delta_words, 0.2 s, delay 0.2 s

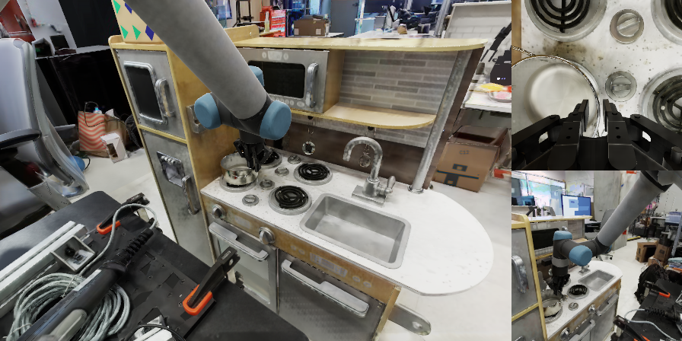R -28 423 683, -1 99 14, 86 8 -51, 18. Camera 571, -3 54 84, 100 5 0

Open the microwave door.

R up 14 tipaway 0 open 36
